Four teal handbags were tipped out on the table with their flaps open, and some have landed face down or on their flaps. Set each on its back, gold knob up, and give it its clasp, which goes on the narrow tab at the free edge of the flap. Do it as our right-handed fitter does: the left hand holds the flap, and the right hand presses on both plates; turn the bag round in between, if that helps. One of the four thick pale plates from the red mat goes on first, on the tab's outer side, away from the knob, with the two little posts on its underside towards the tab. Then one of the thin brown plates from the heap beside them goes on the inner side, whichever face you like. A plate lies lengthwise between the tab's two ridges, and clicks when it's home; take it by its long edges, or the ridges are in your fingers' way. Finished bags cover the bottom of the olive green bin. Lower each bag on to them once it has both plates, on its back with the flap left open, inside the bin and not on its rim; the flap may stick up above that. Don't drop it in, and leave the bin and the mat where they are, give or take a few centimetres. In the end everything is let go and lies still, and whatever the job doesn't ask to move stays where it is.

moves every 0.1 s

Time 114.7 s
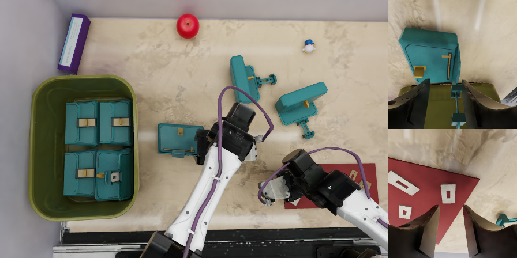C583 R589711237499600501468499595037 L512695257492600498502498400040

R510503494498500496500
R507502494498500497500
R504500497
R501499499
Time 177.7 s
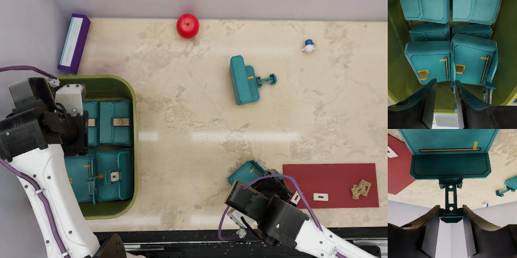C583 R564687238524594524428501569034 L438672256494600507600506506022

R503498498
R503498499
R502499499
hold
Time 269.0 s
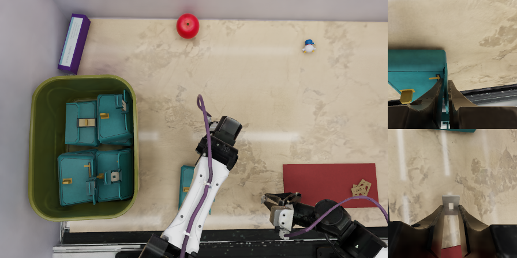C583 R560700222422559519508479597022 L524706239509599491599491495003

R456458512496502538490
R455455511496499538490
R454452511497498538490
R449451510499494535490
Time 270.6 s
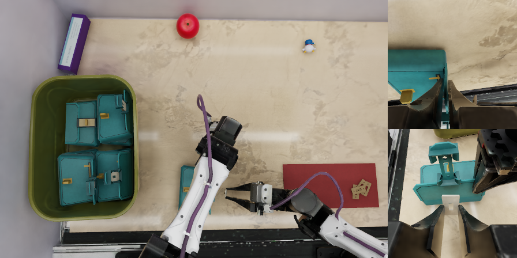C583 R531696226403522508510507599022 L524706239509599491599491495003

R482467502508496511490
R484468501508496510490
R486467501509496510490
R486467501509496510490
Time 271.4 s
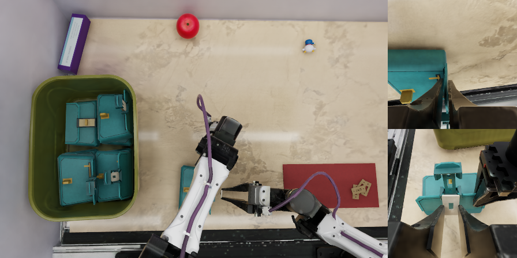C583 R527691226402517506506503600022 L524706239509599491599491495003

R496484501504499505490
R499489501503500503490
R500494500
R500496500
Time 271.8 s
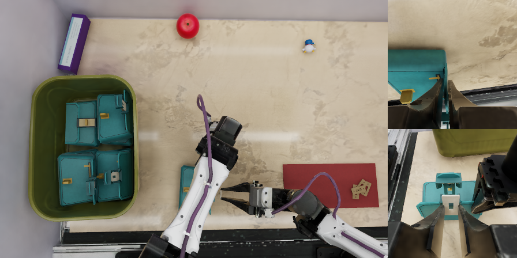C583 R527688226401513505506501600022 L524706239509599491599491495003

R500497500
hold
R501502501
R501503501
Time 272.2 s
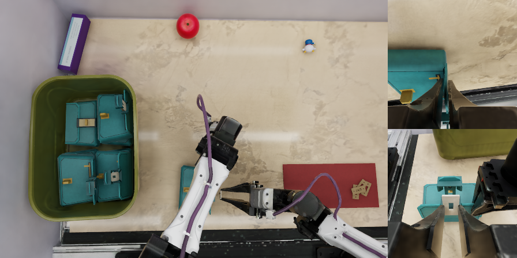C583 R526687226401512505505500600022 L524706239509599491599491495003

R501503501
R501503501
R501503501
R501503501
R501503501
R501503501
R500503500499500500490
R499504499
R496504500
R493504500
R492504500
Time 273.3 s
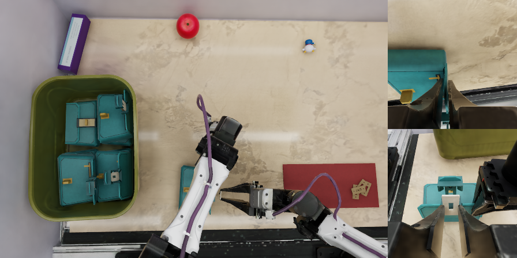C583 R526687226401512505505500600022 L524706239509599491599491495003

R490504500
R490506501
R491506501
R493506501
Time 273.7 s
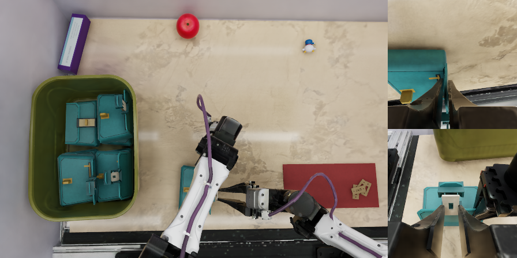C583 R524687226401512505505500600022 L524706239509599491599491495003

R496506500
R497505500
R497506500
R497505500
R498504500
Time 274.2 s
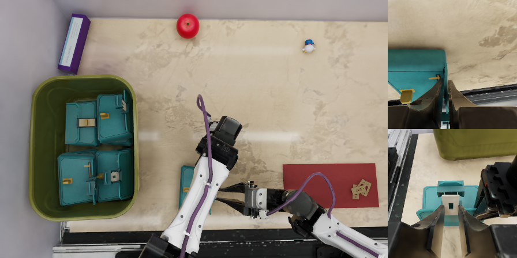C583 R523688226401513505505500600022 L524706239509599491599491495003

hold
R499498500
R499498500
hold
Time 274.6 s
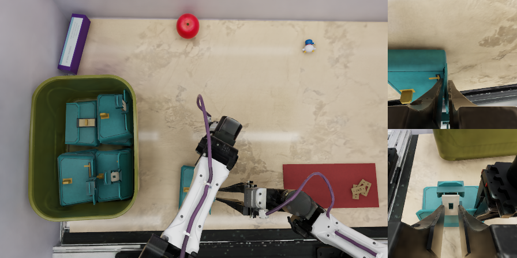C583 R523688226401512505505500600022 L524706239509599491599491495003

hold
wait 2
R499501500
R498501499
R496501499500500501490
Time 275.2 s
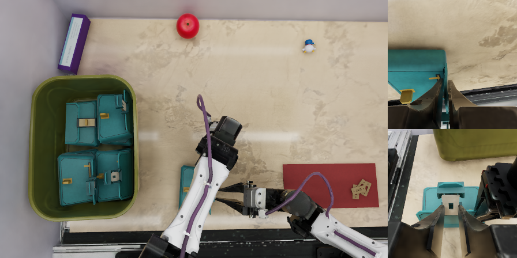C583 R522688226401512505505501600022 L524706239509599491599491495003

R495501499
R494501500500501501490
R493499500
R493497499501501502490
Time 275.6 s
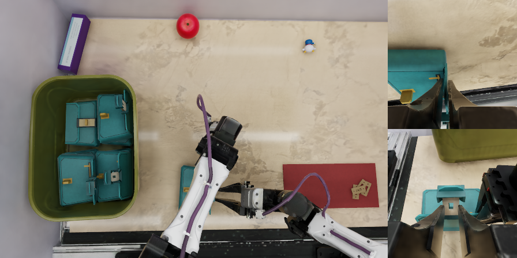C583 R521689226401511506506500600022 L524706239509599491599491495003

R493495500502501503490
R493501498498501501490
R494507496493501498490
R492500497498501501490
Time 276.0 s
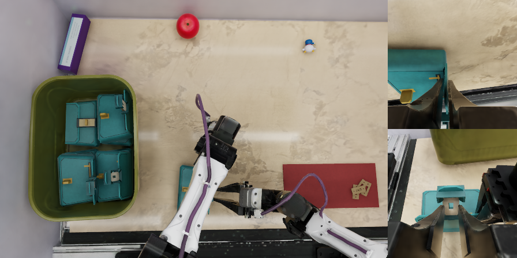C583 R520688226401510507507501600022 L523706239508599490599491495003

R490493498503500503490
R491497498505500502490 L503500500
R491500498505499500490 L504500500
R492503498505499499490 L505500500
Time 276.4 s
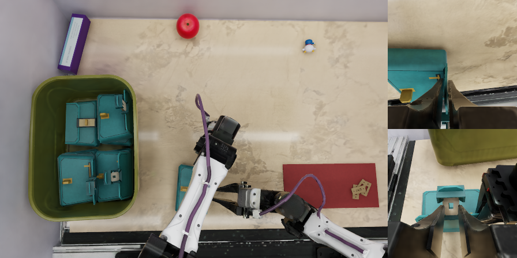C583 R519689226401509508508501600022 L522706239506599491600493494003

R493505498505499497490 L506500499
R492502497502499499490 L506500499500499497498
R492499496499499500490 L507500499500499497498
R492499496 L507500499500499497498
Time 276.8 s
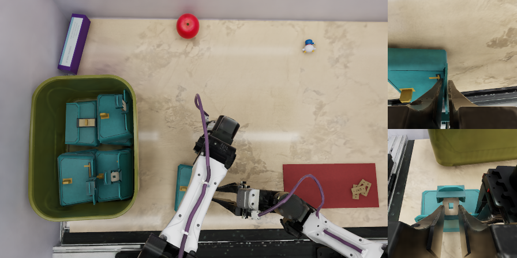C583 R518689226401509508508499600022 L521706239506599491600494495003

R493499496 L508499499500499497498
R493499496 L508499499500499496498
R493499496 L508499499500499496498
R494499496 L508499499500499496498
R494499496 L508499499500499496498
R494499496 L509499499500499496498
R494499496 L508499499500499496498
R494499496 L508499499500499496498
R494499496 L508499499500499497498
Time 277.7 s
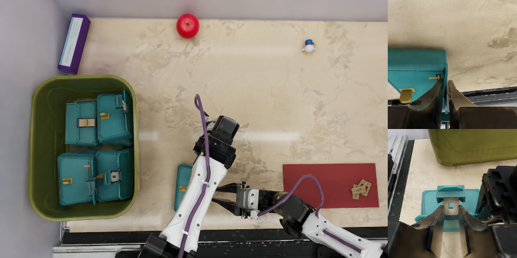C583 R518689226401509508508500600022 L521706239506599491600494495003

R494498497 L508498499500499497498
R495498497 L508498500500499496498
R495498497 L508498500500499496498
R495498497 L508498500500499497498
R495498497500499500514 L508498500500499497498
R495498497500499500510 L508498500500499496498
R495498497500499500510 L508498500500499496498
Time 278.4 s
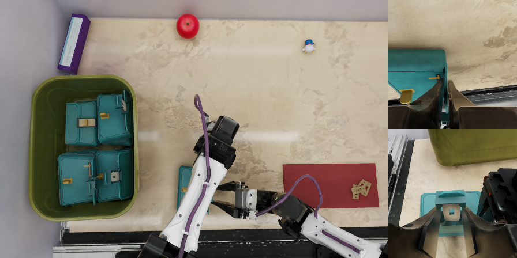C583 R517690226401510508509501600032 L523706239509599490600491497003

R497498498 L504499501
R498495500
R499494500 L498500501
R499494500 L498500501
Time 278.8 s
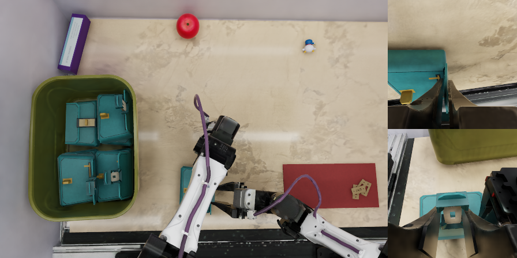C583 R517690226401511509509501600032 L524706239511599490599489498003

R499494500 L498500501
R511493499 L498500501
R523493497 L498501501
R538492496 L497501501
R550491493 L497501502
R553494496 L493501502
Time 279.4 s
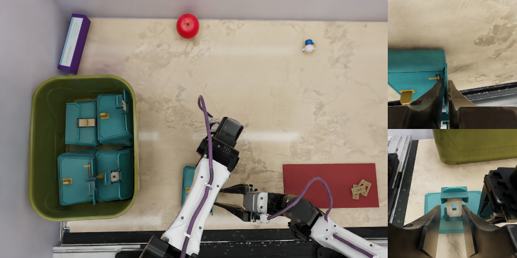C583 R524686224401508507508500600032 L525706238511599491599488495003

R552501496499503499500 L492501502
R551508496497505497500 L492501502
R554513497492510493500 L493501501
R557514499488513490500 L494501501
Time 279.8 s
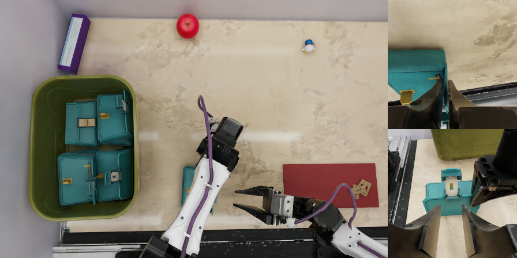C583 R537683224401507512512500599032 L525706239511599491599488496003

R545516500488512489500 L494501501
R546524501483514486500 L499500500500508503498
R549536501478516482500 L504498498500517503498
R557545501474520479500 L509497497500524504498
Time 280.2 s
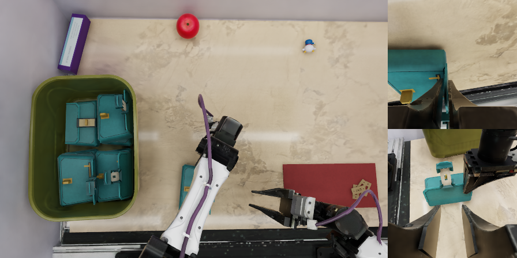C583 R547678225403511521522505597032 L525705239510599491599489490003

R560544500473522479500 L513498497500529504498
R559546499471522479500 L515502494499531504498
R560552498469523478500 L513504491497531505498
R560553497468523479500 L511505490497531505498
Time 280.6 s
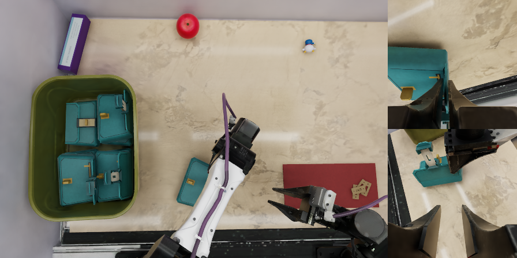C583 R560680228410526536541516590032 L529703239507599492593491463003

R558548496469523480500 L511505490498531505498
R556540496471523482500 L510505489499531504498
R554534497473523483500 L510505488499531504498
R554533496474524484500 L510505489499531504498
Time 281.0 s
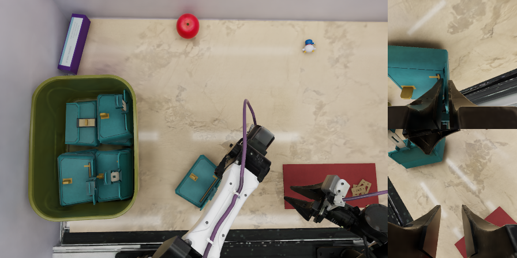C583 R573684230423544546560526575032 L532703236502600491579493439003

R554533494474524484500 L510505489499531504498
R554532493473524485500 L509505489500531504498
R554530492474524486500 L508506488500532504498
R553528491474524487500 L507506487500532504498
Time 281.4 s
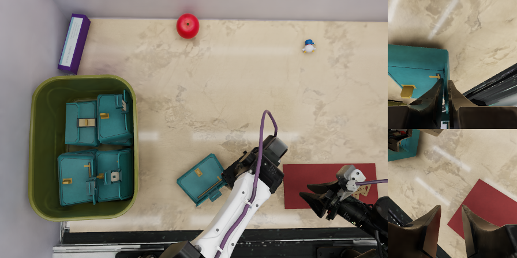C583 R586687232439559552577531556032 L535703233499600493558495419003

R552527489475524488500 L506506486500531504498
R550527488474524488500 L504506484500531504498
R550526488474524489500 L502505483500531504498
R549525487474524490500 L502503484501531503498
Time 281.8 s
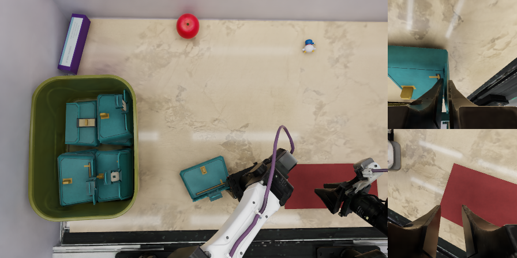C583 R596688233453570554588531536032 L536705229494600493537496407003

R549525486474525490500 L503500486502531501498
R547524484474524491500 L503497486503531500498
R546523483474524492500 L503497485503531500498
R547520483475524493500 L502498485503532500498
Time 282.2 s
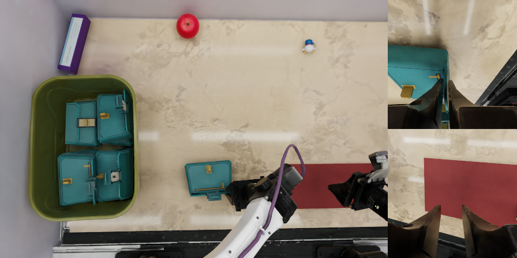C583 R609691235470582549595529510032 L535705225492600497509497400003

R546520483475524493500 L502499486503532500498
R545519481474524494500 L501499487503531499498
R544518480474524494500 L500499487503531499498
R544518479473524495500 L499499487503531499498
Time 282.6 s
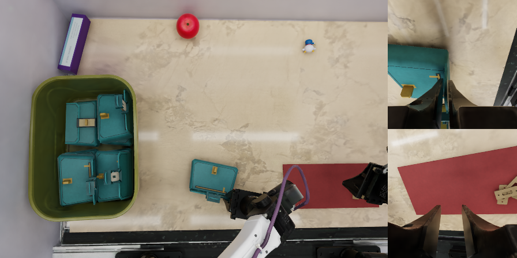C583 R622693236486591539595523481032 L534705220492600501477499403003

R543517478473523496500 L500499488503532499498
R543517477473523497500 L499499488503532498498
R542516476472523497500 L499500489502532498498
R542517475472523498500 L497500489502532498498
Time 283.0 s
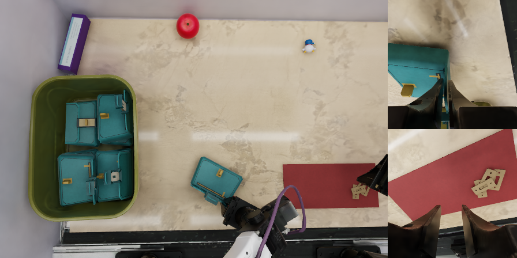C583 R635695238495597525589516458032 L532704217494600505451501413003

R541519474471522499500 L498500490502532499498
R533530472474518499500 L498501490502530499498
R523537471477514500500 L498501491502527499498
R514539471481510501500 L499501493502523499498
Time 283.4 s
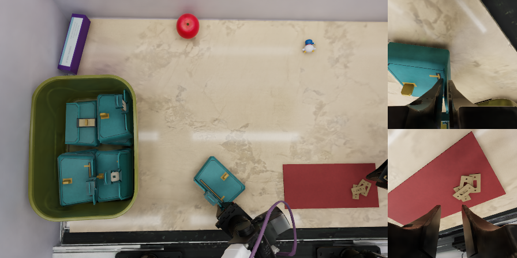C583 R645702238499600510582506443032 L530704215498600507430503429003

R509531474486508501500 L500501495501517499498
R506523473488506501500 L499501494501520499498
R502516472489504501500 L497502492501524499498
R500513471489503501500 L493503491501528499498
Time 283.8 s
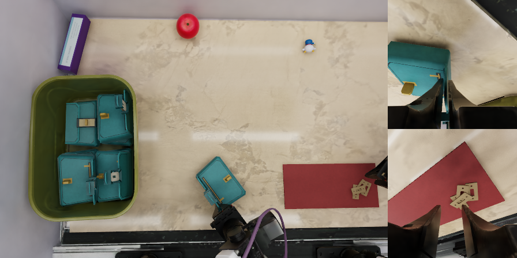C583 R647705239500600509580505440032 L527704214500600509419505442003

R499513470488503502500 L493503491501530498498
R498513469488503502500 L495504492501530498498
R498513469488503502500 L496505494500528498498
R498511472489503502500 L498505495500524499498
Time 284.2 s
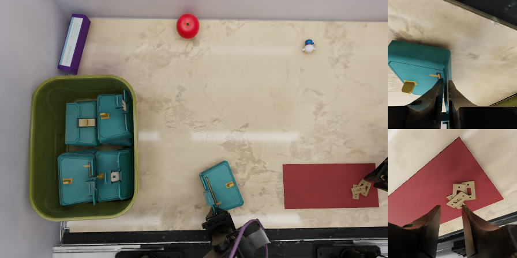C583 R647707235500600505579503439032 L524704212504599510406507466003

R498506479491502502500 L498505496499522498498
R498502488495501501500 L497506497499521498498
R499500494 L496506496499521498498
R499500498 L499505496498516499498
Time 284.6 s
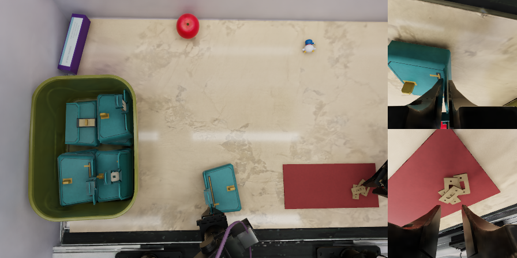C583 R647709231499600498578500438032 L521705212507599509402508483003

L503504496498511499498
L505504496498507499498
L504504496498504499498
L503505496498502499498
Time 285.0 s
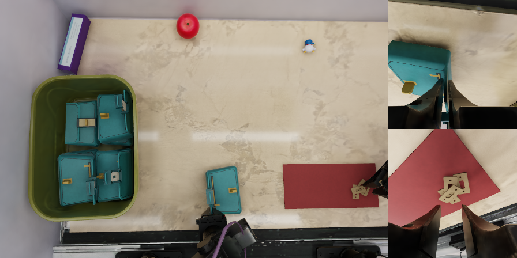C583 R647709231499600498578500438032 L522705212508599509401508490003

L503504496
L502504497
L502503497
L501503498
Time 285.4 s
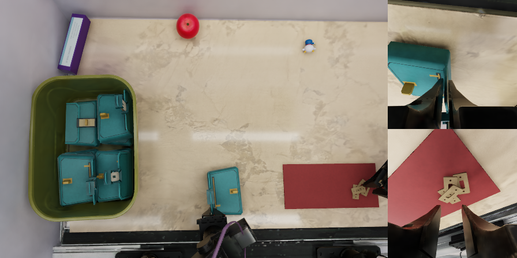C583 R647709231499600498578500438032 L522705212509599508401510491003

L500502498
L500502499
hold
hold
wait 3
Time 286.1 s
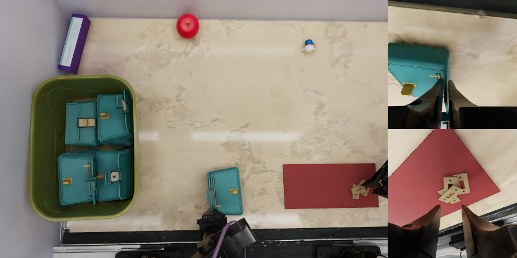C583 R647709231499600498578500438032 L523706211509599507401509491003

hold
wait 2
R499499499500508500500
R498499497500515500500
R497499496500521500500
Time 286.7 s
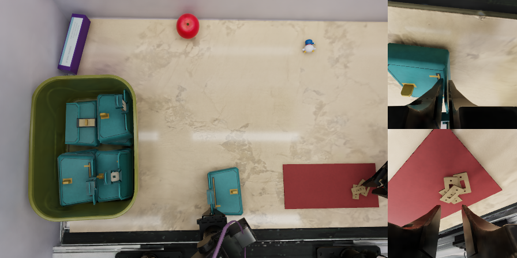C583 R647709231499600498575500434032 L523706211509599507401509491003

R497499494500525500500
R497498494501526500500
R497498494501527499500
R497498494501528500500
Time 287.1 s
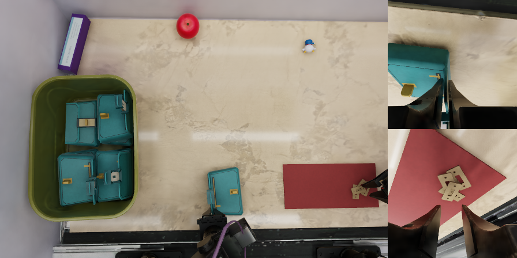C583 R646709229499600498556499417032 L523706211509599507401509491003

R496498495501528500500
R497499495500528500500
R496499495500528500500
R497499496500520500500
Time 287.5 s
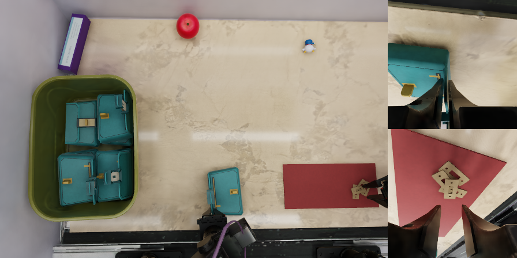C583 R646709228499600499533499406032 L523706211509599507401509491003

R498499497500513500500
R499499498500507500500
R499499498500504500500
R499499498
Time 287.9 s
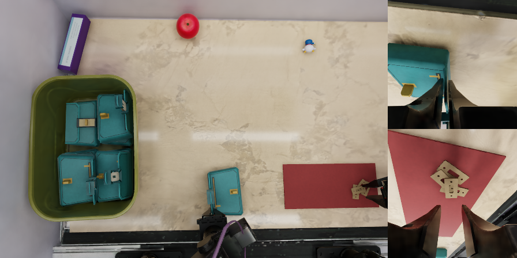C583 R645708228499600499526499403032 L523706211509599507401509491003

R499499497
R500499497
R500500498
hold
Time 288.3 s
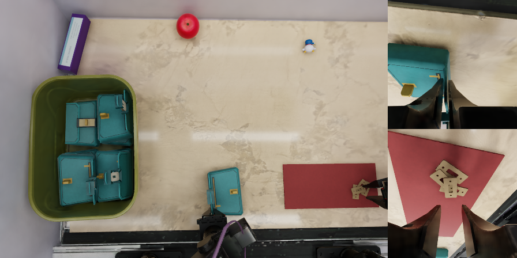C583 R645708227499600499524500403032 L523706211509599507401509491003

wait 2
R499505499
R499509500
R499513501
R500515503
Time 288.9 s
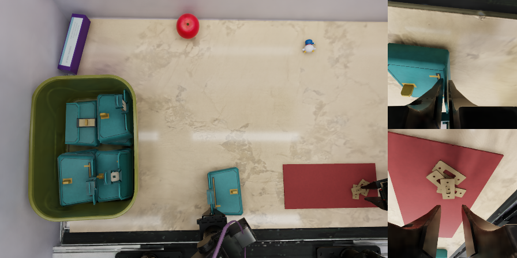C583 R645710226499600499524499403032 L523706211509599507401509491003

R501512504
R501512504
R501512505
R501510504
